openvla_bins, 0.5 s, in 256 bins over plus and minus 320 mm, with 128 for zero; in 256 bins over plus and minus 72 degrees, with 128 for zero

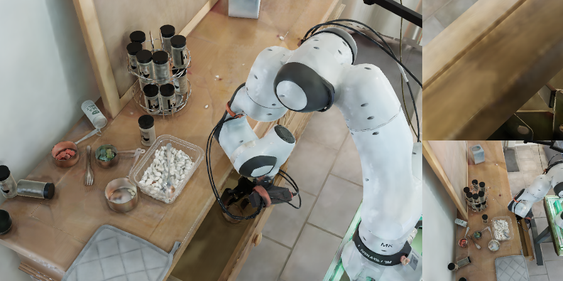R 70 209 1625, -37 67 64, -83 7 -56, 68. Camera 1462, 0 -64 -77

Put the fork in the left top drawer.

133 118 101 130 113 110 198
